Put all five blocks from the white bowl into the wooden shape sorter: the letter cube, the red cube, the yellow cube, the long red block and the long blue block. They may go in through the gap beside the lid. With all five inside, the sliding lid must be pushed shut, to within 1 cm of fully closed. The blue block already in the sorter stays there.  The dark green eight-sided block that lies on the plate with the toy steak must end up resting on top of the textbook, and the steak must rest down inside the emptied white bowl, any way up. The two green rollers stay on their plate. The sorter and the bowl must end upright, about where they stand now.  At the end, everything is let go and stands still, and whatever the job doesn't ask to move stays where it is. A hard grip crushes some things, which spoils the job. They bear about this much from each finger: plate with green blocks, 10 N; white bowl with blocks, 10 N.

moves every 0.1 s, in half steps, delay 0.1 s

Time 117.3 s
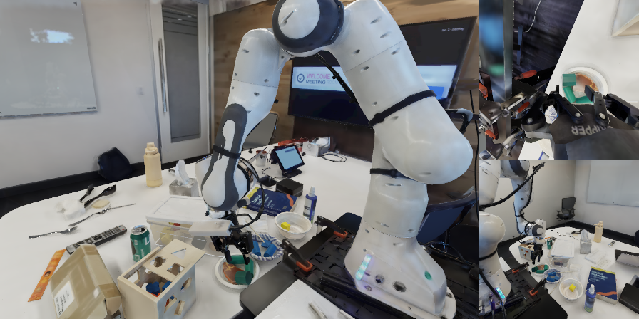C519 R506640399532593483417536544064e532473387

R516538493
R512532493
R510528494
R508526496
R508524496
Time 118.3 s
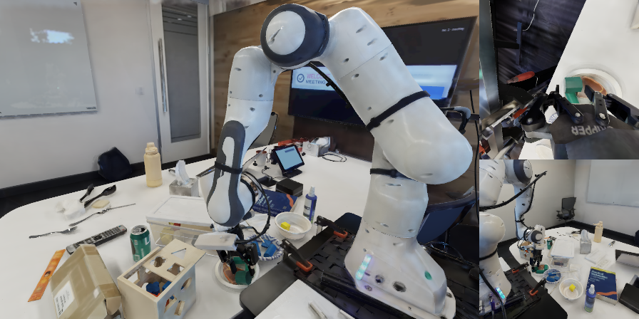C519 R509647397532593483417536543064e527479388

R498508500
R498508500
R498508500
R498508500
R498506500
R500504500
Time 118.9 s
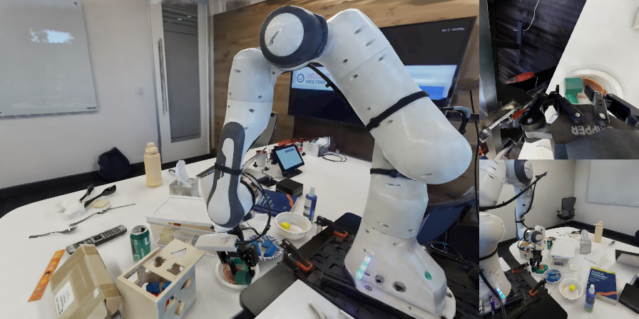C519 R509648397532593483417536543064e527480389

hold
hold
hold
hold
R500498500500500500460
R500498500500500500460
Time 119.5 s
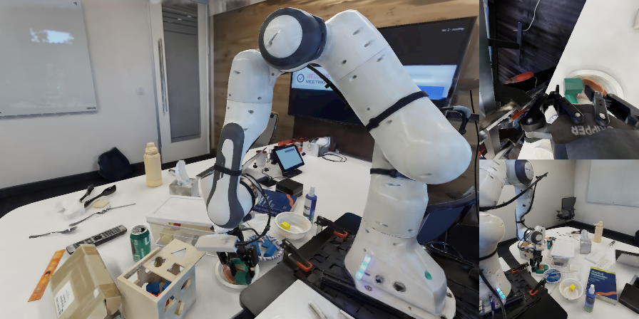C519 R509649397532593483417536543060e527480389

R500498500500500500460
R500498500500500500460
R500498500500500500460
R500498500500500500460
R498484502500500500460
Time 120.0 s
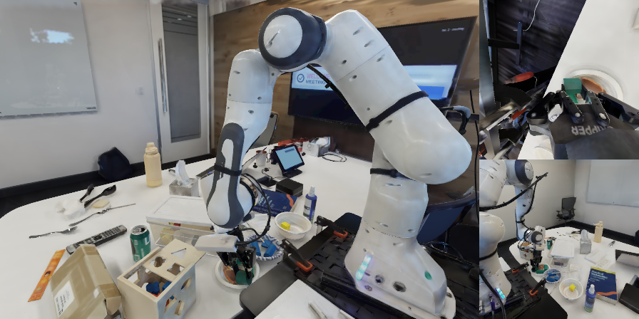C519 R509649397532593483417536543040e527480389

R496468502
R494448504
R494430504
R500418502
R506410504498498498490
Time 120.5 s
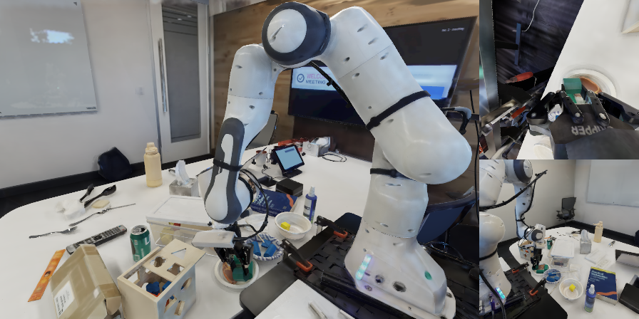C519 R506644398530594483417535543040e530476389

R514400509496494498490
R521392515494488500490
R532398535490482502490
R540404554488480505490
R551428574488478505490
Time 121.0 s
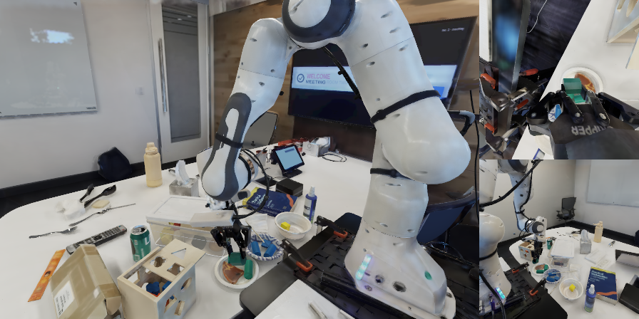C519 R504629402528594480413533536040e539467388

R560450585488480505490
R562466589490480502490
R562476587490480502490
R558480588490480502490
R552480588490480502490
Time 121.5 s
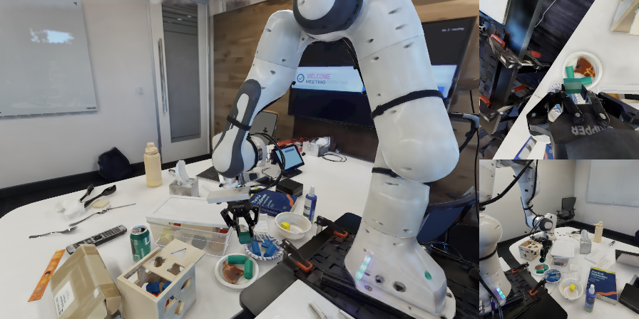C519 R512624418524594476408530524040e547463394

R548480590490480502490
R546480592490480502490
R544484592490480502490
R544486594490480502490
R544492594490480502490
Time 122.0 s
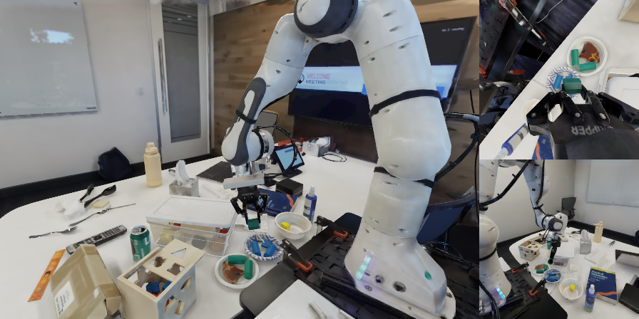C519 R519621435521594473404525512040e551464401

R546496594488480501490
R546498594488480501490
R544500596488480501490
R544502596490480502490
R544502598490480502490
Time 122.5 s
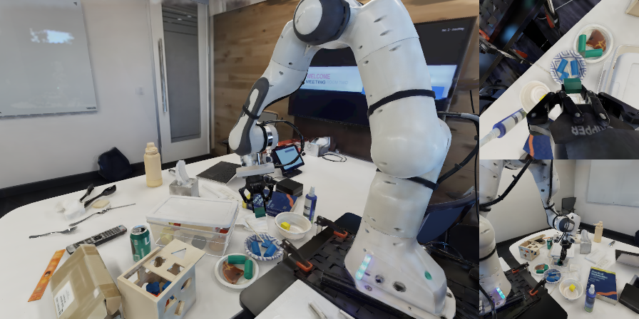C519 R526620452518594470402519500040e555466409

R544502596490480500490
R544502596488480501490
R544504598488480501490
R544506598488480503490
R544508600490480502490
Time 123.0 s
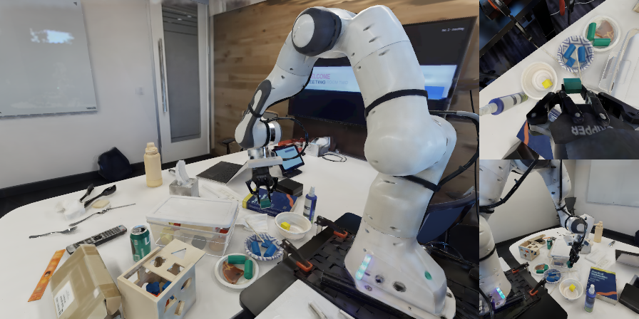C519 R532620469515593466401512489040e558471417

R544508598490480502490
R542508598490482500490
R542508598488482501490
R542508598488480503490
R542510600490480502490
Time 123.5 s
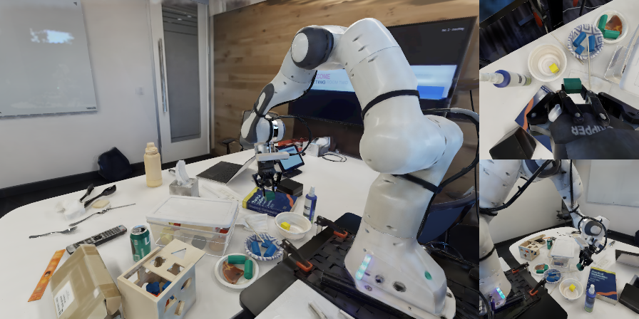C519 R539621484513592463402505480040e561478425

R541512600490480502490
R541512600490480502490
R536514596488482503490
R534516589490482502490
R527516573492486500490
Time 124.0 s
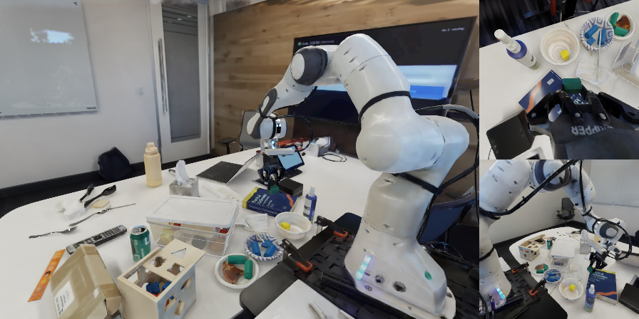C519 R546622501510591460405497469040e564489434

R521524559494488498490
R516528547494490496490
R514530537494490494490
R513528531496492494490
R513524527496494494490
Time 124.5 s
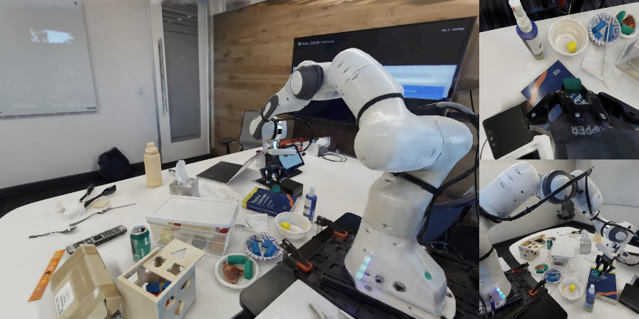C519 R548625510509590458407493464040e566499440

R511514522498494494490
R511512516498496492490
R511512512498496492490
R510516508498496492490
R510518506498496492490
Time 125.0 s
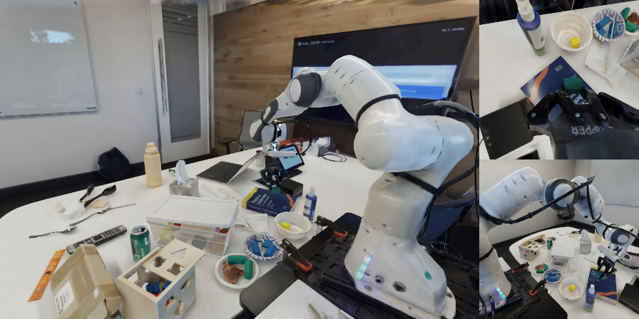C519 R549629513509590458407492463040e567504442

R510514506498498492490
R510508506498498492490
R508502506498498492490
R508500504498498492490
R508498504498498492490
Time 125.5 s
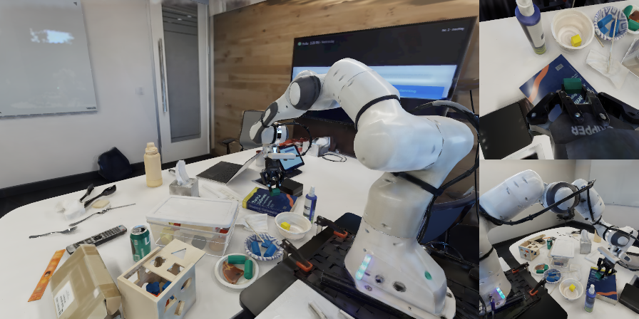C519 R549631513509590458408491463040e567506442

R508498502498498492490
R508500504500498492490
R504502502
hold
hold
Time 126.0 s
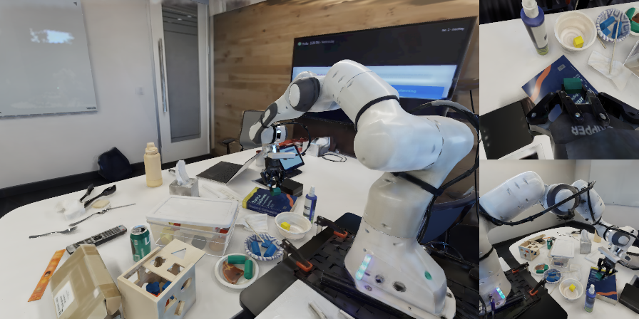C519 R550631514512590457408494461040e567508443

hold
hold
hold
hold
R500512498
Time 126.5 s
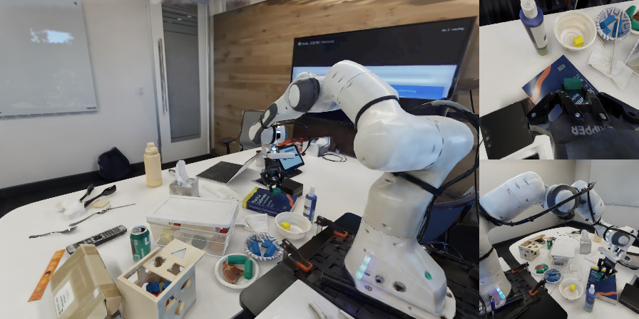C519 R550631514512589457408495462040e567508443

R498522498
R498526498
R498530500
R498530504502498498490
R498528506
R496524508
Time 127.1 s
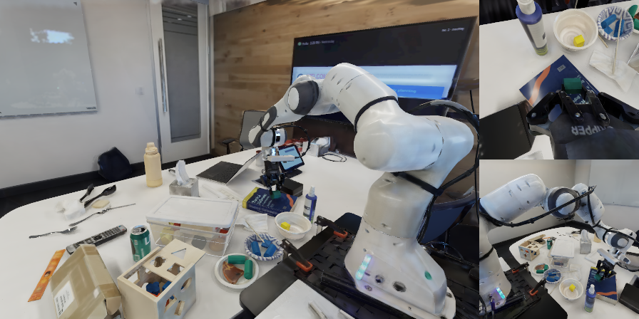C519 R550635512513589456408495462040e566511443

R496524508
R498524508
R498524510
R498520510
R498516510
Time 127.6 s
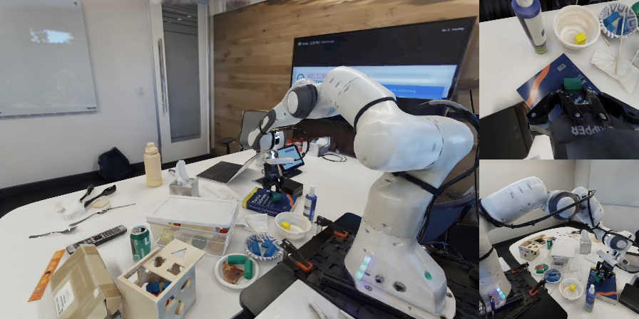C519 R550638512514588455408495462040e566513444

R498512510
R498508510
R498506510
R498506510
R498506508
R500506506
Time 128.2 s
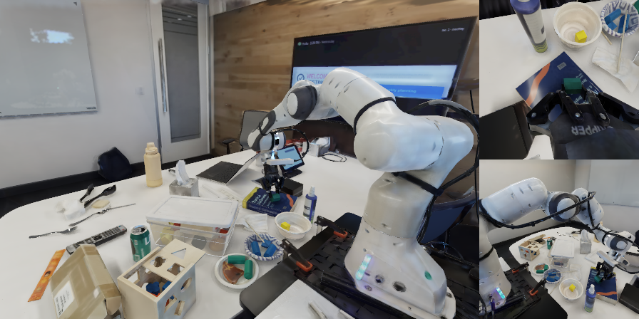C519 R550639513514589457408495462040e566514444

R500504502
hold
hold
hold
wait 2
R504498500500500500517
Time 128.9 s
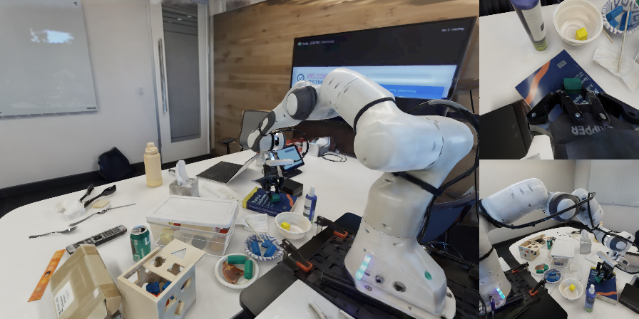C519 R550640513513589457408495461040e566514444

R504498500500500500517
R502500500500500500517
R502500500500500500509
R498486506
R497472512
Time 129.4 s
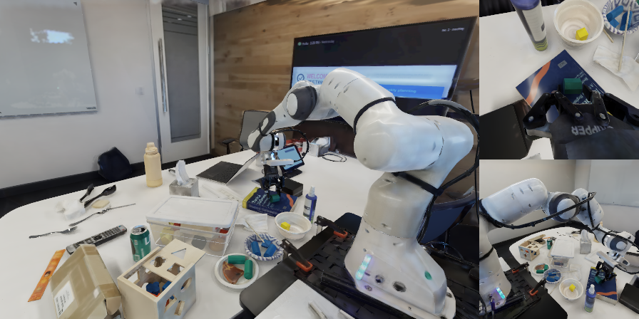C519 R550640514514589457408496461057e566514444

R495444516
R493420516502498502500
R498406498508494506500
R501400476515488511500
R511428435517484513500
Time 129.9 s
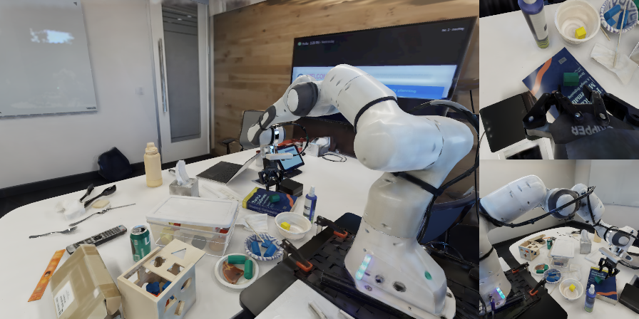C519 R548630519512592464408496460057e566507442

R518454399517482515500
R522478371517482515500
R524488357517482515500
R521490351517480515500
R519486353519480515500
